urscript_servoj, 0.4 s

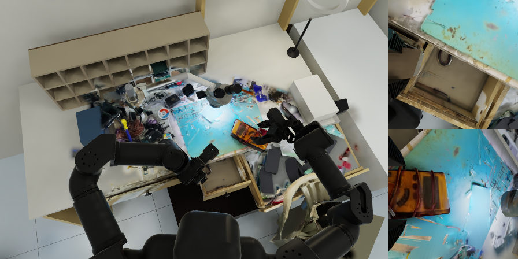R joints -63 -58 61 -90 -42 43 49, 557 -242 77, 28 58 -77, 87 -49 -6, 73. L joints -107 31 -112 -117 145 40 51, 353 9 67, 18 -18 -97, -70 -71 0, 31. Camera 49 40 1222, 41 0 -91, 3 -100 2
servoj([-1.1037, -1.0115, 1.0624, -1.5710, -0.7286, 0.7538, 0.8604]) # right
rq_move(59) # right
servoj([-1.8724, 0.5327, -1.9590, -2.0365, 2.5223, 0.6902, 0.8849]) # left
rq_move(173) # left

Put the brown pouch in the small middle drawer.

servoj([-1.1059, -1.0101, 1.0641, -1.5679, -0.7277, 0.7533, 0.8612]) # right
rq_move(60) # right
servoj([-1.8023, 0.3896, -1.9105, -1.8666, 2.3678, 0.8348, 0.7387]) # left
rq_move(255) # left
